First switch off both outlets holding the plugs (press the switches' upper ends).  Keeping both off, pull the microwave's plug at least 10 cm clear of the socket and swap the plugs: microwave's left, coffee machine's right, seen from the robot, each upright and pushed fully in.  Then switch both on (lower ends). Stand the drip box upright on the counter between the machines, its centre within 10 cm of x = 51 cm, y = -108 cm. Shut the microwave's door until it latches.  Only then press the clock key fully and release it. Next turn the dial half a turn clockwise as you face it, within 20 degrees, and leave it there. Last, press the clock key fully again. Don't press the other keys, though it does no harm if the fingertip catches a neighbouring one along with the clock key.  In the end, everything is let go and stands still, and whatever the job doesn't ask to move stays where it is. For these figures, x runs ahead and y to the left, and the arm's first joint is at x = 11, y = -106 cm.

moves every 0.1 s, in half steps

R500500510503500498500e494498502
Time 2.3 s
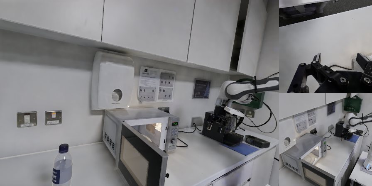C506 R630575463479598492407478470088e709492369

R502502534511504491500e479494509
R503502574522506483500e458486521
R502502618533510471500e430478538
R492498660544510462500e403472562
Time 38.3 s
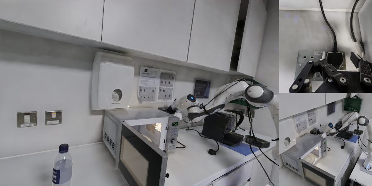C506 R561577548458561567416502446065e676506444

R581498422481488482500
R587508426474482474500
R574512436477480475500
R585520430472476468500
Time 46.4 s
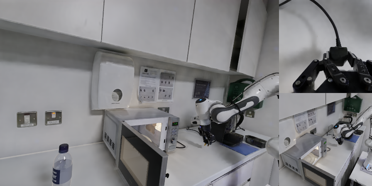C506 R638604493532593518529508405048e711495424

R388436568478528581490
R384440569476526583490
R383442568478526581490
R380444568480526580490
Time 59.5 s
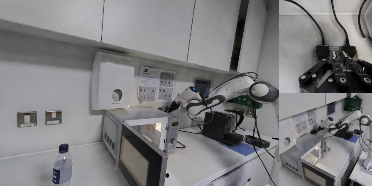C506 R570570553464570561414501449013e673501436

R473500547498498501492
R478498540
R479496535
R480494529
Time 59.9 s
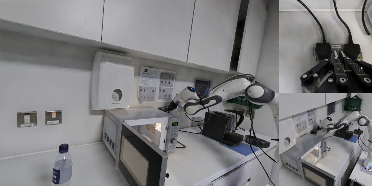C506 R568571558464571561414500448009e672505440

R482494525
R485494520
R487494516
R490492513
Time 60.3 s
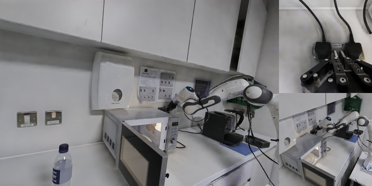C506 R567571559464571561414500448009e671506442

R492490512
R490490510
R492490509
R492490509
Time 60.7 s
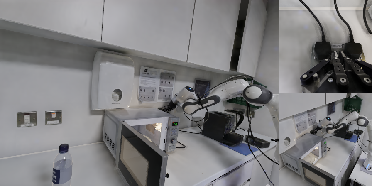C506 R567572560464571560414500448009e671506442

R492488509
R495488509
R495486509
R496486508
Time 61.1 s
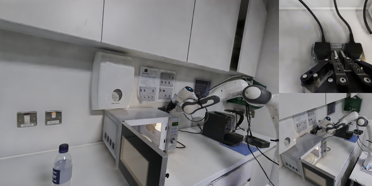C506 R566572560464572560415500448009e671507443

R497486505
R497486505
R497486505
R509484485
R519484467
R514466443505500503500
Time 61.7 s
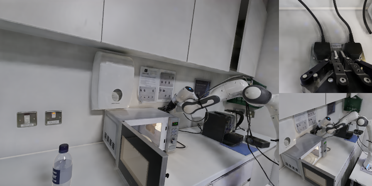C506 R566572560463571559415500448009e671506442

R509450421507500505500
R506442411509502505500
R512448406507504502500
R524480414502506499500
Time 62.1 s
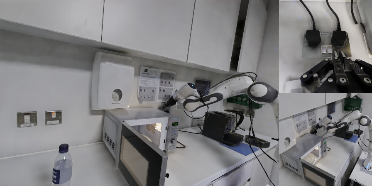C506 R562559552458566562416498446009e672502436

R531502427500506497500
R536522446499506496500
R536532459498506497500
R535536467498506497500
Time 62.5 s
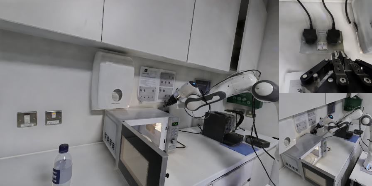C506 R561556548458565563416499445009e673499432

R533536471498508497500
R534534473496508495500
R536532474498506494500
R533532474496506495500
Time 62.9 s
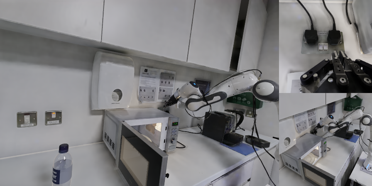C506 R563556547459565564416499446009e674498431

R526536474496504495500
R517536479495504497500
R508532484
R501522492
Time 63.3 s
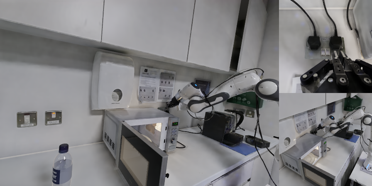C506 R566560544461567564414500448009e674497428

R497510500
R495502504
R495498507
R494498505
R494498505
R494498505
R494498505
R494498505
